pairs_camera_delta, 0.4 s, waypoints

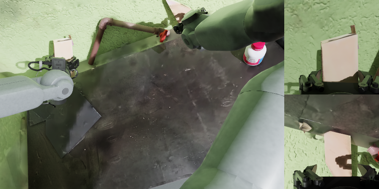R 188 -311 912, 9 -44 89, -82 48 32, 88. L -332 -162 943, -24 -50 83, 96 1 28, 80. Camera 854, -22 -39 -89

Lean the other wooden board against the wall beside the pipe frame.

R: position x=+0 y=+0 z=+0 rotation rx=+0.0 ry=-0.1 rz=+0.1 grip=+1 | L: position x=-1 y=-24 z=+16 rotation rx=+5.6 ry=-1.0 rz=+1.1 grip=-41
